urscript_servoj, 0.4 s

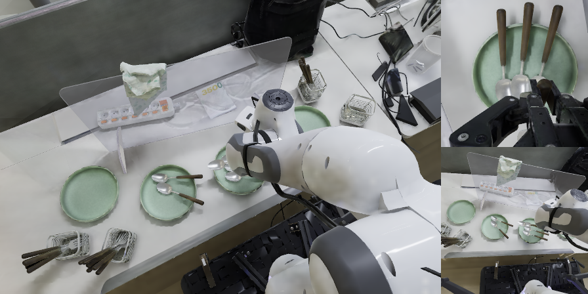R joints -10 -7 -2 -158 5 152 -87, 381 -84 165, 1 2 -100, -94 35 0, 15. Camera 138 173 1039, 34 -17 -92, -45 -89 0
servoj([-0.1810, -0.1137, -0.0373, -2.7573, 0.0789, 2.6526, -1.5110])
rq_move(211)

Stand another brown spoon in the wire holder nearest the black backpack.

servoj([-0.2773, -0.1500, -0.0705, -2.6823, -0.1504, 2.5379, -1.4978])
rq_move(254)
